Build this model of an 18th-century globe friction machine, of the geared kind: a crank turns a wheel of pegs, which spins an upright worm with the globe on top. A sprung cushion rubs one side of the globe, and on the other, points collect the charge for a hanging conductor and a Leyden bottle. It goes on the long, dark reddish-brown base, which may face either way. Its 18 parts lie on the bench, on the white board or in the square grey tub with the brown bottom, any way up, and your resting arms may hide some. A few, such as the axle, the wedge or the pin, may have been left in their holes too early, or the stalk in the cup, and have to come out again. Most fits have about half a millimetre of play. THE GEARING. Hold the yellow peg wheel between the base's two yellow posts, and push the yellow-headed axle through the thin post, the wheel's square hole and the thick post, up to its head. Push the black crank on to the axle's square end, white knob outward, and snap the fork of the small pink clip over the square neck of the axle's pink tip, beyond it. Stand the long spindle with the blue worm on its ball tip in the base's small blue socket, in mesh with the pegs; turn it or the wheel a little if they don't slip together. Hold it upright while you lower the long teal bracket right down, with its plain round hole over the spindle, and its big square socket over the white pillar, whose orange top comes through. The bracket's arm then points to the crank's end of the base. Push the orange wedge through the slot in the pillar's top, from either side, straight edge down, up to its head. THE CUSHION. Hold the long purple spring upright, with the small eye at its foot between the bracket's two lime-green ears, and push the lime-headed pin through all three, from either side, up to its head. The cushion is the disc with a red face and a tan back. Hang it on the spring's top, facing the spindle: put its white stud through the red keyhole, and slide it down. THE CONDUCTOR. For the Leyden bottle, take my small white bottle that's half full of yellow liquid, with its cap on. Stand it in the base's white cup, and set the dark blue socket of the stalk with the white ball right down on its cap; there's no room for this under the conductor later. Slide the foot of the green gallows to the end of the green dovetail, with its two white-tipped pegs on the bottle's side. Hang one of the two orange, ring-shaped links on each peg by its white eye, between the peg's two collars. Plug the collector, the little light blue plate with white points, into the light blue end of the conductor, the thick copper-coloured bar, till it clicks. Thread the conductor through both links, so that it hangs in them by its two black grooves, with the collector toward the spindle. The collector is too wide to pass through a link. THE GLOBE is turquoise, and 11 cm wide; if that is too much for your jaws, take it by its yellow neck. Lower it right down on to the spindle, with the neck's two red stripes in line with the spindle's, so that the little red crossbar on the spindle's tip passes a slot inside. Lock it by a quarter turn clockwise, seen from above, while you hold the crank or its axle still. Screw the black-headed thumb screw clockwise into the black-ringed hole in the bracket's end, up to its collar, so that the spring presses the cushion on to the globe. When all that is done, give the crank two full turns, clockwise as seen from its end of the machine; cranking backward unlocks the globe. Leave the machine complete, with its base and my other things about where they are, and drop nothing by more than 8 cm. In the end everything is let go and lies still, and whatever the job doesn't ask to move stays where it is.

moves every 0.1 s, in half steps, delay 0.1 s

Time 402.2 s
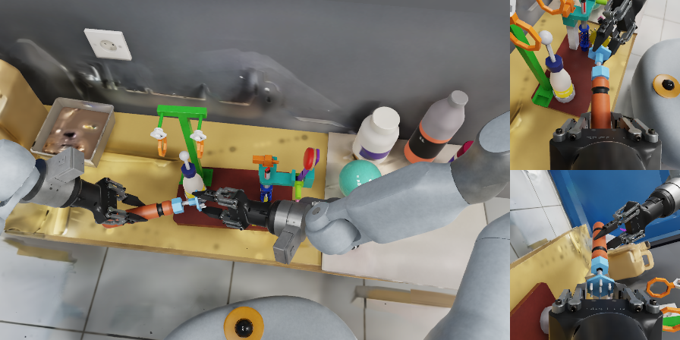C563 R466703336410529531484410540042e597616316 L440705328553584505519494402032e369638239

R495494489 L525492493501506496490
R497494492500498502490 L525492493501506496490
R497496494 L525492493501504496490
R499496496500500500490 L523492493
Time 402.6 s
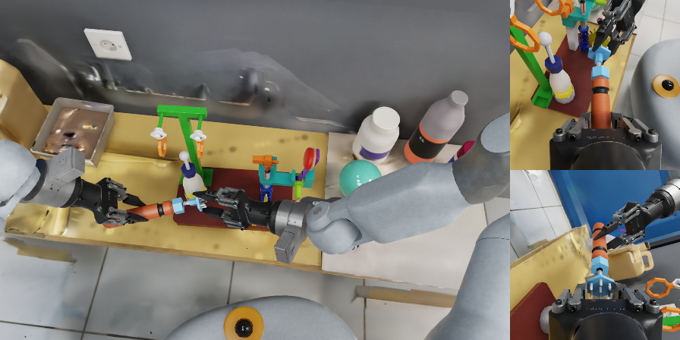C563 R467703336410529531484409540042e597616316 L440705328553584505519494402032e369638239

R500498498 L521492493499504496490
R502498500 L521492493499506496490
R500500500e494492503 L519494493501506496490
Re491492505 L517494494
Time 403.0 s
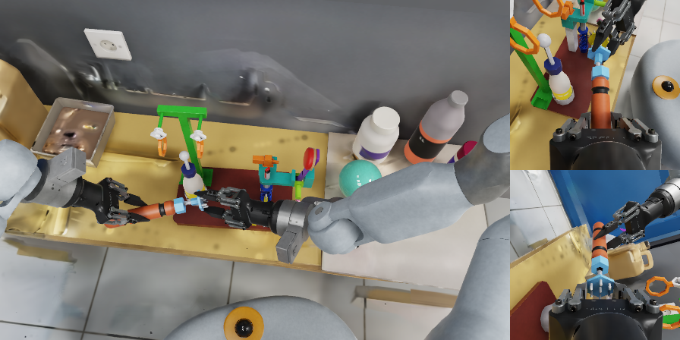C563 R468703336410529532485410540042e598616316 L441705328554584505519494402032e369638239

R495498495 L515494494
R495498495 L513494494
R495496495 L513494494
R493496495 L513494494
R493496495 L513496494
R493496495 L513496494
R493496495 L513496494
R493496495 L513496494
R493496495 L513496494
R493496495 L513496494
R493496495 L513496494
R499494492 L513496494
R503494490498498502490 L513496494
R505492491497496504490 L511496495
